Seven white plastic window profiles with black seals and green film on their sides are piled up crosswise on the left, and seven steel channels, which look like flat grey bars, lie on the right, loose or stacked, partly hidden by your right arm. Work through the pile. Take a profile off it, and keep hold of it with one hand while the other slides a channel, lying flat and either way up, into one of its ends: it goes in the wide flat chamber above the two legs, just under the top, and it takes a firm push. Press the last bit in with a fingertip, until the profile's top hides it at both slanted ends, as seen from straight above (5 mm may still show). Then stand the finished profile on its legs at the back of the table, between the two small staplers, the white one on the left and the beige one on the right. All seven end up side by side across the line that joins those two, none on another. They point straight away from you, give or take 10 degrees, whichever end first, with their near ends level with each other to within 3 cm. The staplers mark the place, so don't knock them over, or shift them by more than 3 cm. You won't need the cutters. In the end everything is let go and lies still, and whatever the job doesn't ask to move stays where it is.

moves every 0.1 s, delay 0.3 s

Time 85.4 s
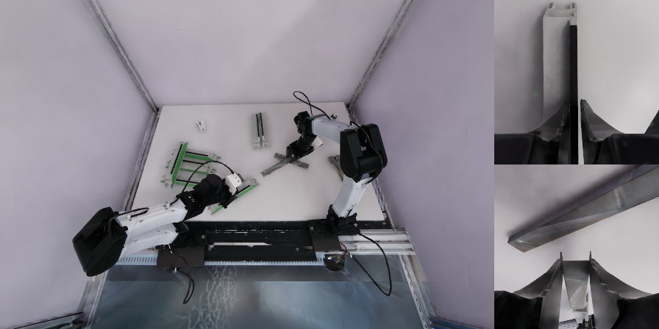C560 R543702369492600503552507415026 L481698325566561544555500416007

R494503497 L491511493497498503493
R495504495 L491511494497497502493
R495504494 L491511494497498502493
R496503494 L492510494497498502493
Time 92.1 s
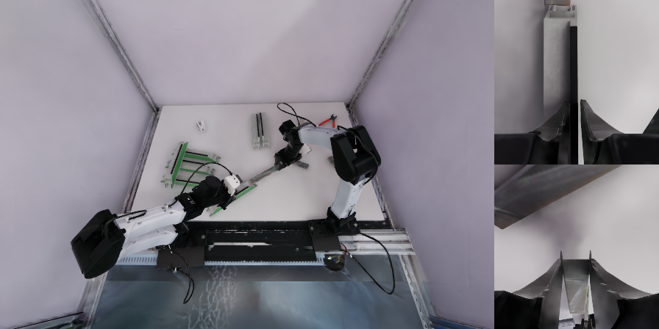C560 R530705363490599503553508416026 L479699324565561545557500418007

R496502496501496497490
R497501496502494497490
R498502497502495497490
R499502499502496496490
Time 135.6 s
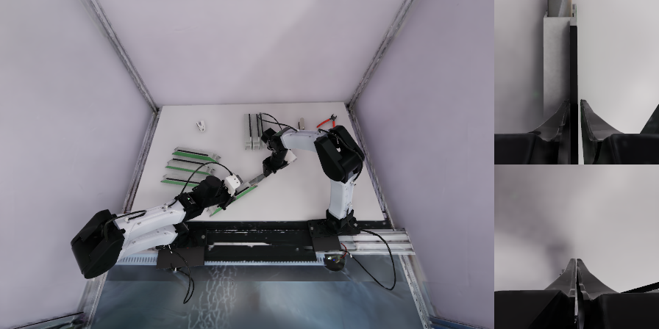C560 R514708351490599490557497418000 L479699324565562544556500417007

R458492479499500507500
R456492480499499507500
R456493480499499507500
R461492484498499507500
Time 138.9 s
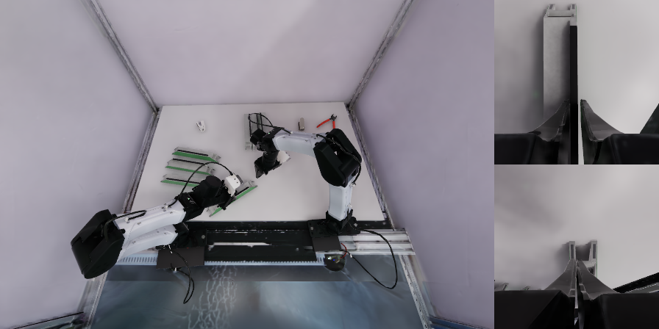C560 R505700349492600495556500417000 L479699323565563543556500417007

R500491487494501500500 L507481505503500496493
R501498489495501499500 L510481508504500494494
R500499491496501500500 L512480510505500493493
R498498492497501501500 L512480511506500493493
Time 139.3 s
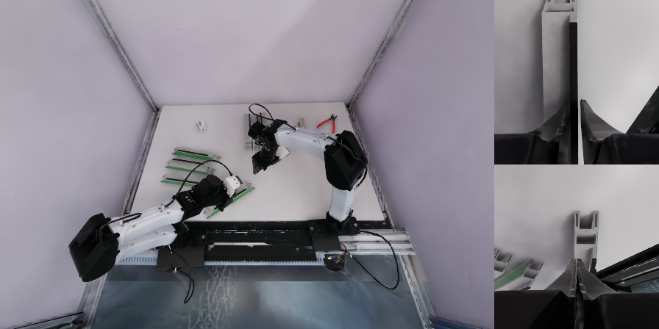C560 R503689347490599495557502418000 L476699321560569540556499417007

R497498493 L513480511506500493493
R498499494 L512481510506500493494
R499499495 L512481510506500493493
R500499497 L512482510506499493493
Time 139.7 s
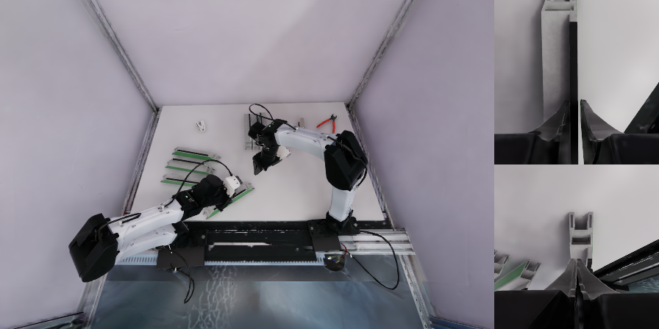C560 R504689346490599493556500417000 L476699321559570539556499417007

R501500498 L512482510506499493493
R502501499 L511482511506499493493
R502502499 L511483511506500493493
R502502499 L511484510506500494493
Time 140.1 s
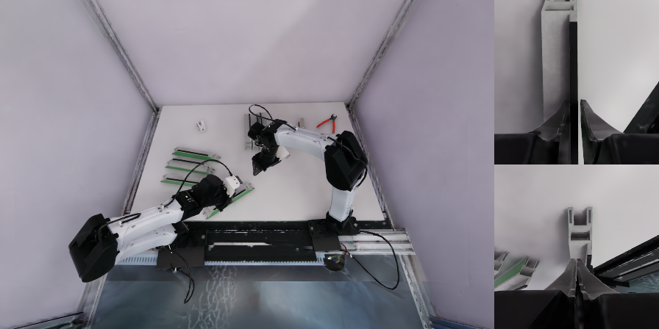C560 R503688345489599492556500417000 L476699320559570539556498417007

R502502499 L510486509505500495493
L507490507504500496493
L505494504503500497493
L502498501
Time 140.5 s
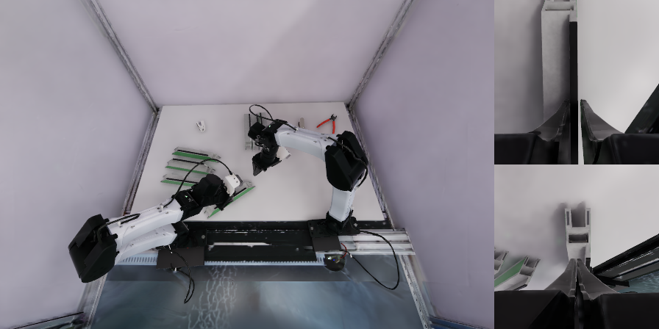C560 R503688345489599492556499417000 L477697322561567541557499418007

hold
L499502498
L498504498
L498504498
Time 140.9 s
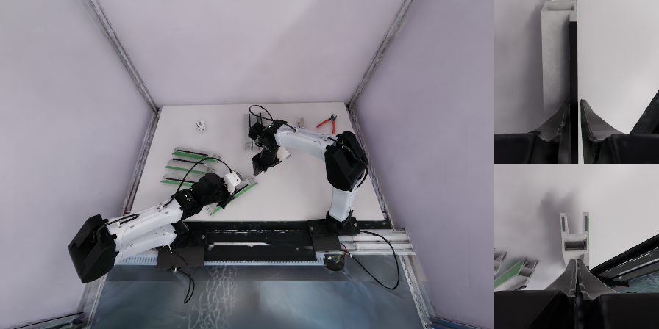C560 R503688344489599492556499417000 L479694324564564544557500418007

L498504498
L498504498
L498504498
L498504498
L498504498
R514500509 L498504498
R528500519 L498504498
R551501528501494499540 L498489506
R569502536501489499540 L498474514
R581504532502479499540 L498465531499495501493
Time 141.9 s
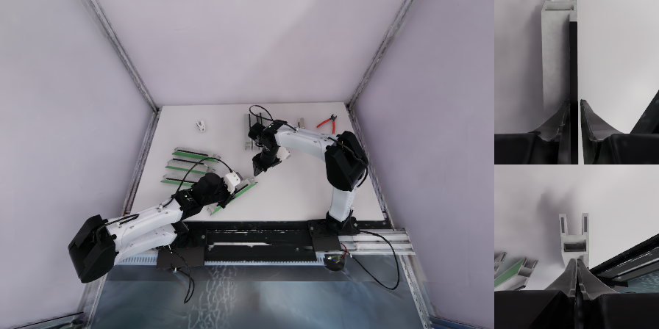C560 R504688344489599491556499417000 L479694324564564544557500418007

R586506526502472498512 L501458546500491500493
R587506522502466498508 L502471559500486500493
R588506521502463498500 L500486564499482501493
R589507521503462498500 L498494574499477501493
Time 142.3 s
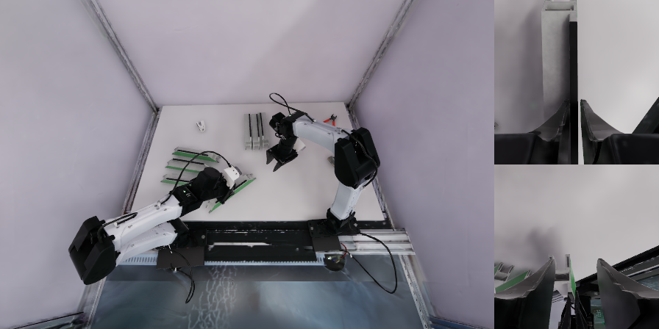C560 R524689355489599491560500420044 L478688329561564547561499421007

R590508521502461497500 L499490585502472500493
R590510523502461496500 L500482596505468498493
R590511526501461496500 L500478601507466497493
R590511527501461496500 L498479601507464497493
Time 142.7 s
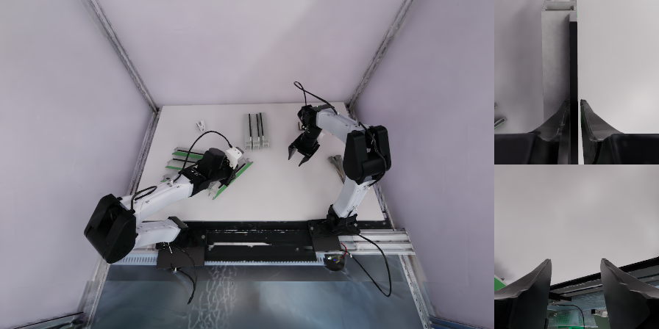C560 R550689362491599492579502439048 L478687346549569553574498433007

R591510527501462497500 L495482599506464498493
R587509525501464497500 L492485595505463498493
R583509523500465497500 L489487591503463499493
R565513517499471497500 L486492580501466500493
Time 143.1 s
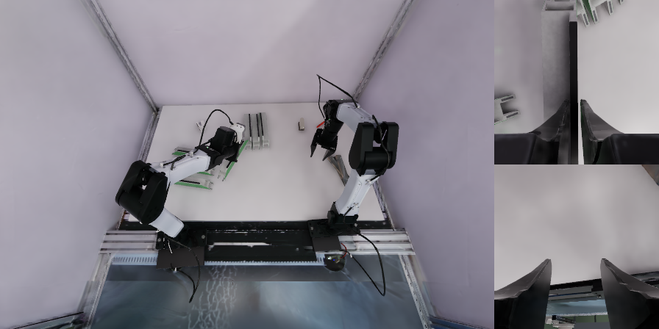C560 R576691369495600492594502465048 L481685375531568567591500458007

R548516512499476498500 L484497571500469501493
R528514506498484498500 L483509555499476502493
R517510506499490498500 L484519544498482503493
R511507507500494498500 L486527535497488503493
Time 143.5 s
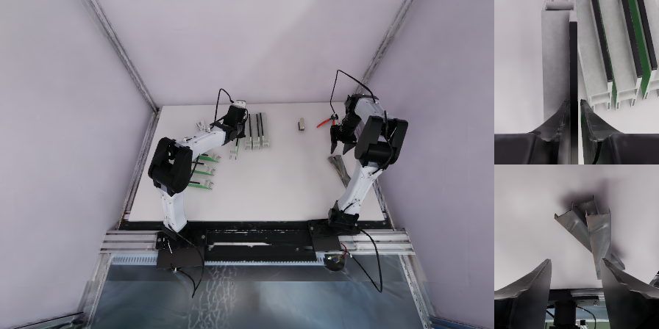C560 R600693375498600493600502494048 L483682406508564577600498491007

R509506508500497498500 L489530533498492503493
R509506508 L491526527499495503493
R509506508 L493520523500496502493
R507506505 L495513517501496502493
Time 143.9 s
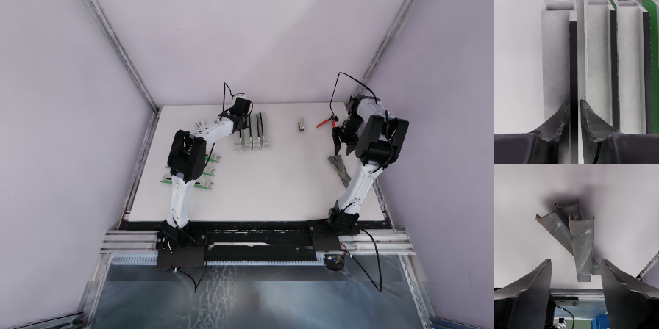C560 R602694374498600492600502502048 L483691419498565576600499503007

R505505502 L497506516503496501493
R504502502 L497505512503497501493
R503500502 L496508510502497501493
L496507509502497501493
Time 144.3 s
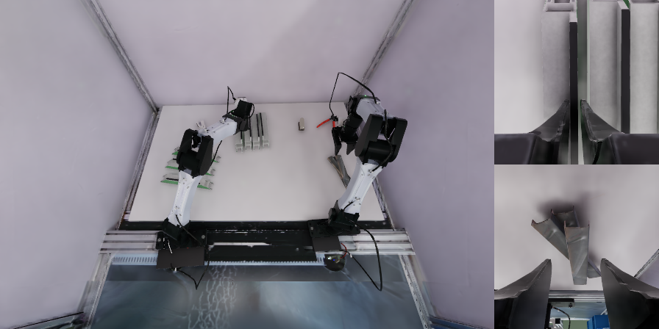C560 R603696376500600491600501504048 L484699422497567574600500504007

L495506508502497501493
L495506506501497502493
L494506505501497502493
L494506506501497502514
